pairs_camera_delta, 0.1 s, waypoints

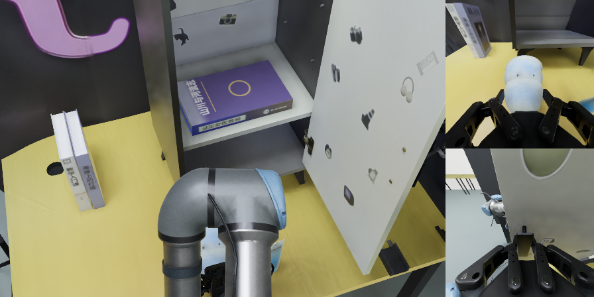R 370 4 966, -77 58 26, -34 -73 59, 33. L -24 294 1337, -25 -33 91, 96 -22 18, 87. Camera 1307, 0 -63 -77

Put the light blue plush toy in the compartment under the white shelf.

R: position x=+0 y=+1 z=+0 rotation rx=-0.5 ry=+0.3 rz=+0.3 grip=-33 | L: position x=-1 y=+6 z=+16 rotation rx=-0.3 ry=-1.5 rz=-2.2 grip=+1
